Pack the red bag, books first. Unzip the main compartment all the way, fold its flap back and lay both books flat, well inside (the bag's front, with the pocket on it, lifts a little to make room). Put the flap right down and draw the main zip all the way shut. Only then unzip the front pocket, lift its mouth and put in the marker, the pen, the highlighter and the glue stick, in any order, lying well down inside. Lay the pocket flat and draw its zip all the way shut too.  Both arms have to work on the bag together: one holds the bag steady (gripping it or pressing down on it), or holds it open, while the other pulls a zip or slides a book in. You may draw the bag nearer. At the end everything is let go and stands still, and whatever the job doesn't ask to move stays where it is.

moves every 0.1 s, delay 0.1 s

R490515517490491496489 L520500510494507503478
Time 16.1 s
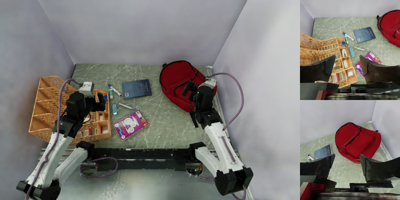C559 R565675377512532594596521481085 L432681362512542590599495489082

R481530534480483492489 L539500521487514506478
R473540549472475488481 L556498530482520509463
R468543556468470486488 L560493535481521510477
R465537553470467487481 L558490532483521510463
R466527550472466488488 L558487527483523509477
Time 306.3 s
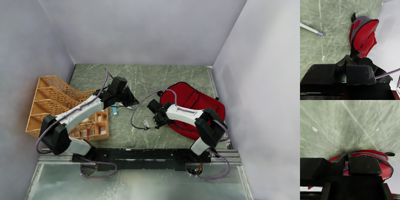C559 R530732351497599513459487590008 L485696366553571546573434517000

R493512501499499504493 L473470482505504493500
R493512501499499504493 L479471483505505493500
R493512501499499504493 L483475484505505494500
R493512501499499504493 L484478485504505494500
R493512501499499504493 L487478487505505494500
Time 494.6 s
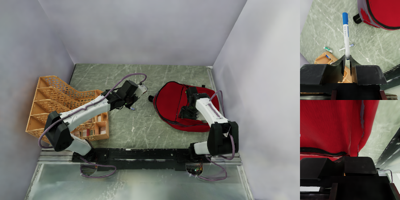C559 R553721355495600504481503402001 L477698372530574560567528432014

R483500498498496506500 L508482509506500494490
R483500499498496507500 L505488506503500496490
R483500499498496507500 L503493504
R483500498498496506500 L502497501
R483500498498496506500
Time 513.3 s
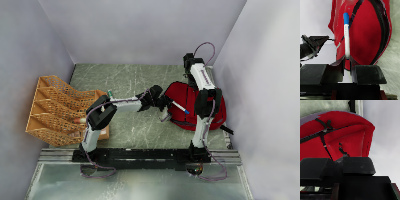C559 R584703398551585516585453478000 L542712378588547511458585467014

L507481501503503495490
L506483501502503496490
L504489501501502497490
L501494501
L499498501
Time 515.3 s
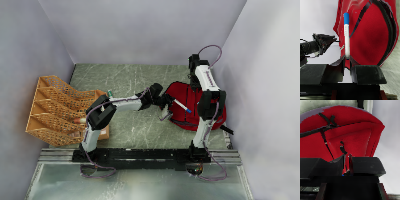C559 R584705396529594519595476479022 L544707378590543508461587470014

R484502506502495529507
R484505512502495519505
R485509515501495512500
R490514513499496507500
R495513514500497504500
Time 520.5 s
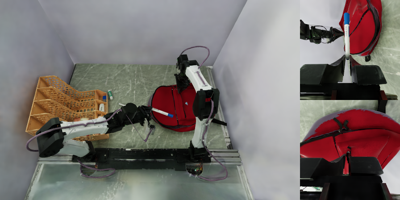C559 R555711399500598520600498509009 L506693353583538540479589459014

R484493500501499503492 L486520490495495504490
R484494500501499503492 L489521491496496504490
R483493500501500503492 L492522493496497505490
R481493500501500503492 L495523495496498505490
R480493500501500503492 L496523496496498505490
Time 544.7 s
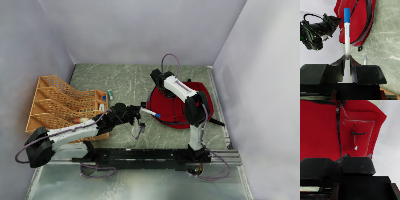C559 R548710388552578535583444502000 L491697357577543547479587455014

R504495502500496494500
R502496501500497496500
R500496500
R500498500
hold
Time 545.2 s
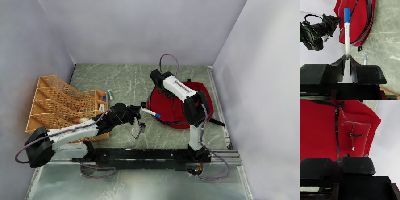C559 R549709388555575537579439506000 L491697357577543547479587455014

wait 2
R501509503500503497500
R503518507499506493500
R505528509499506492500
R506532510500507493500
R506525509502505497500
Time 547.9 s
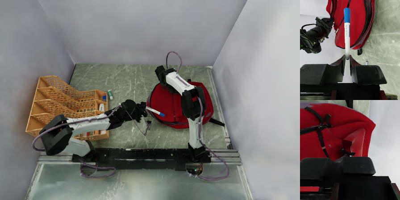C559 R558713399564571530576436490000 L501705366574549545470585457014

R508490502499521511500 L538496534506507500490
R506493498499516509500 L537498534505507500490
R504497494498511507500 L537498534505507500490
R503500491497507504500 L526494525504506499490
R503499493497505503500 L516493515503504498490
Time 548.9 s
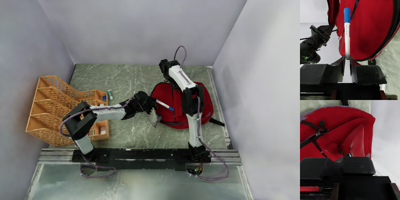C559 R559710400560578519580444476000 L515706379577548543465587465014

R503500499 L503497503
R503500499 L501501501
R503500499 L500504500
R503500499 L499503500
R502500499 L499502500
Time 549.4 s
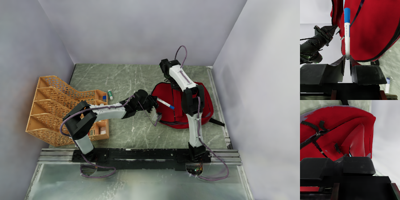C559 R559710400560578518580445476000 L516706379577547542466587465014

R502500499
R502500499
R502500499
R502500499
R502500499
R502500499
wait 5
L511503501501501500490
L523507501502501501490
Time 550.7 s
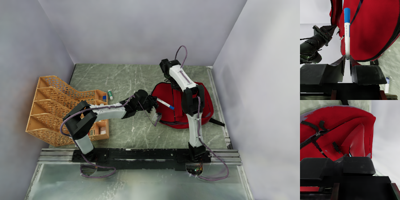C559 R560710400560578518580445476000 L516707380577548542465587464014

L533510502503502501490
L538510500505502502490
L539506498506503501490
L538501500507502500490
L535499502507502499490
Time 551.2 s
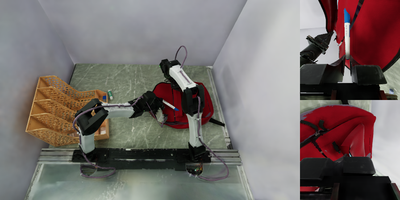C559 R560711400560578518579444476000 L529713380577551539460586467014

L533499501507502499490
L530499501507502499490
L526498500506501499490
L523498499506501500490
L516497498505500499490
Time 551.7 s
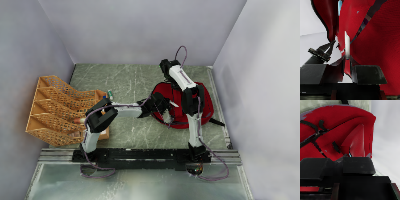C559 R560711400560578518579444476000 L538715381577550540459587472014

L514497498504500499490
L512497498503500499490
L514497498503501499490
L514498498503501500490
L514499496503501500490
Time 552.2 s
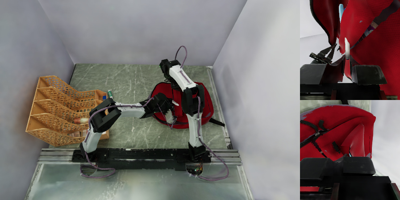C559 R560711400560578518579444476000 L542715382578549540459587474014

L513500496503501500490
L509501495
L506500496
L504499497
L504498497
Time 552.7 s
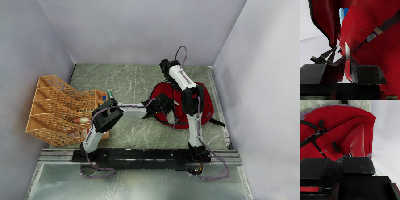C559 R560711400560578518579444476000 L544716381578549540458587476014

L504498497
L505498496
L504498497
L503498498
L502498500
L500499501
hold
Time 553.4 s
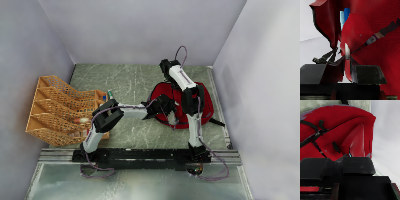C559 R560711400560578518579444476000 L545715380578548540458588477014

hold
hold
hold
hold
hold
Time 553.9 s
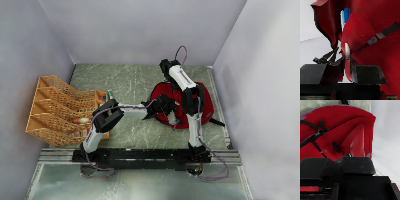C559 R560711400560578518579444476000 L546715380578547540458588477014

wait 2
L507502500500501501490
L515504500501503501490
L521505500501504501490
L523506500501505501490
L522507498500506501490
L522508497498506502490
L521509496497506502490
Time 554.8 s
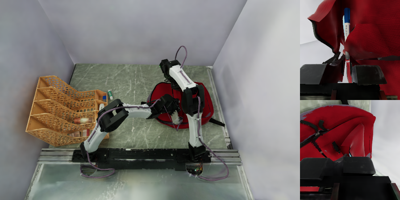C559 R560711400560578518579444476000 L553716382580545539459589481014

L520509495496506502490
L514510493496506502490
L512509493496506502490
L510509493496505502490
L511508494497505502490
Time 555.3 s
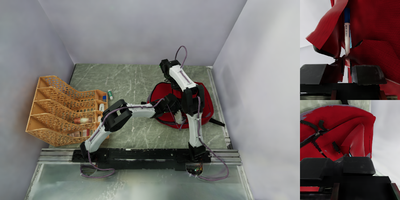C559 R560711400560578518579444476000 L559717383582545536459589482014

L511509493497504502490
L511508493496504502490
L511508493496504503490
L509508494496504503490
L505508494496504503490
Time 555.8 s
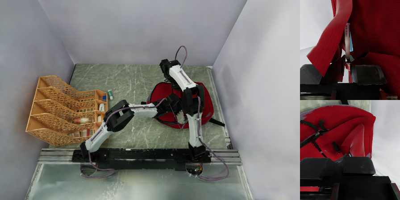C559 R560710400561577518579444476000 L563717382582545535458589482014

L503508494497503502490
L502508493497503502490
L502507493497503502490
L502507493497503502490
L502507493497503502490
L502507494497503502490
L502507494497503502490
L501507494497503502490
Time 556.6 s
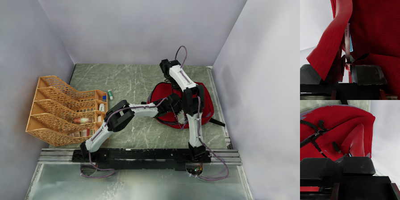C559 R560710400561577518579443476000 L563718382582546533458589481014

L501507495498502501490
R498500501 L500506496
R498500501 L499506497
R498500501 L499506498
R498500501 L499505498
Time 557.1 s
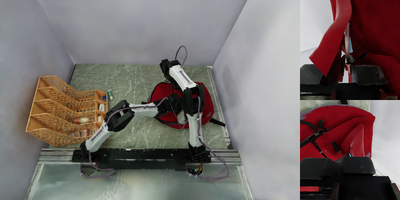C559 R561710400561577518579443476000 L564718381583547532457588481014

R498500501 L499505499
R498500501 L499505499
R498500501 L499505499
L499504499
L499504499
L499504499
L499504499
L499504499
L498504500
L498504500
L499503500
L499503499500500501514
L498502500500500501509
L499501500500500501508
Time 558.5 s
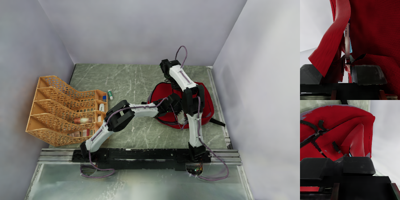C559 R560710400561577518579443476000 L563719381582547531457588481021

L500497501
L496495499
L493493498
L489491496
L486490495
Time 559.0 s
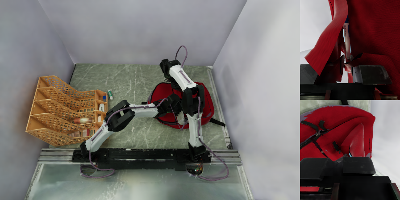C559 R560710400561577518579444476000 L563719381583546531458589481021

L485489495
L488490497
L488489498
L487488499
L485486498
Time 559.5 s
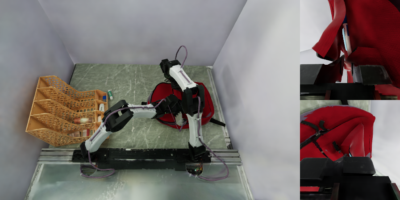C559 R560710400561577518579444476000 L560719378583547530457588481021

L486485499
L488484502
L490484504
L492484505499497500500
L492484505499497500500
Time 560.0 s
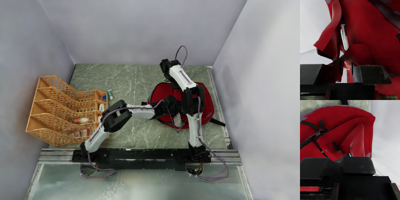C559 R560710400561577518579444476000 L559719377583548529455588483021

L492484506499497499500
L492484506499497499500
L493485505499497499500
L495485504500497499500
L498486505501497498500
L500487506502498497500
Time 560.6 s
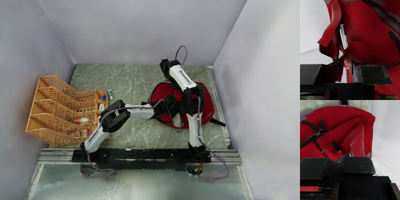C559 R560710400561577518579444476000 L557718376581551528453586480021

L501487507503498496500
L501488507503498496500
L502488506503499497500
L502488506503499497500
L503489505503499497500
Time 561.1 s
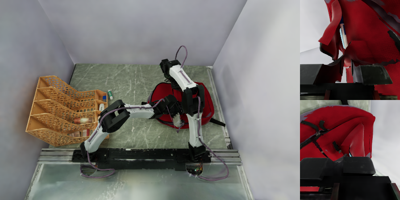C559 R560710400561577518579444476000 L557718376581551529453586479021

L503489505503499497500
L503490504502500497500
L503491503502500497500
L502492502
L502494501
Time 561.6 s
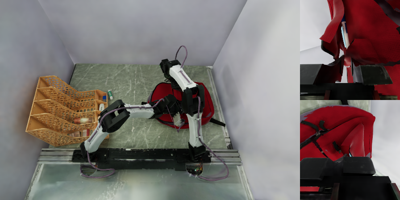C559 R560710400561577518579444476000 L557716377582549531456587480022

L502496499
L501498499
hold
hold
hold
L501504498500499500478
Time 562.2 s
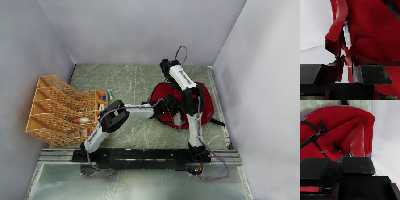C559 R560710400561577518579444476000 L557716377582548531456588481022

L502507496500497500478
L505511496500497500486
L509517495
L513521496
L518524496498499502500
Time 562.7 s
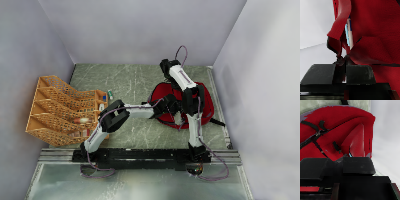C559 R560710400561577518579444476000 L558713379582545535459589482000

L522528497497499502500
L521533498497499504500
L519537499496499505500
L517538499495500506500
L519533499496500505500
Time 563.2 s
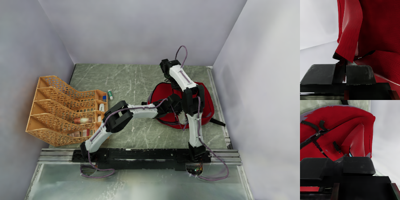C559 R560710400561577518579444476000 L565714381582544536460590482000

L520529497496501504500
L516527495496501504500
L511527493496501504500
L501525489496501504500
L493522486497501504500
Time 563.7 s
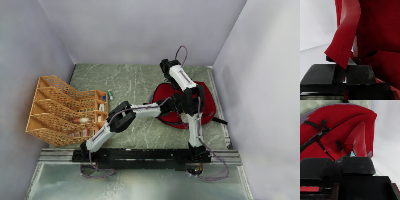C559 R560710400561577518579444476000 L568715382582544536460590481000

L486519485497501504500
L481514483497501503500
L482499486
L485495487
L489496489
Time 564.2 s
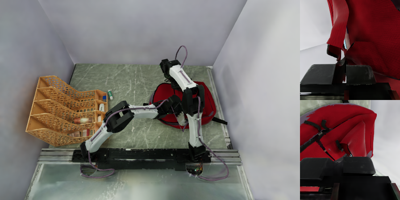C559 R560710400561577518579444476000 L561717379581548535457588480000

L493501491
L493505493
L493507493
L491507493498501502500
L491504494
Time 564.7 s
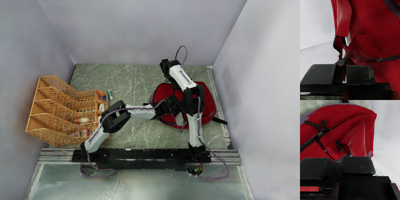C559 R560710400561577518579444476000 L558715377581547535457588480000

L490502495
L492504496
L494507497
L497509497
L497511497
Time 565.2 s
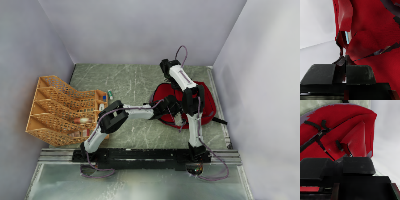C559 R560710400561577518579444476000 L557713377581546535458589480000

L497511497498502501500
L497511497
L498509497
L500505498
L501502499
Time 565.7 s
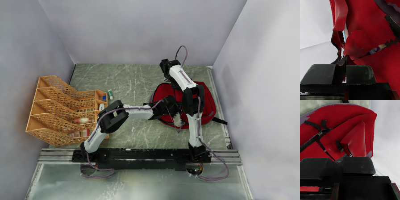C559 R560710400561577518579444476000 L556715376581548534457588480000

L501502499
L500502499
L500502500
L499502500
L499502500
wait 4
L490497498
L479493495
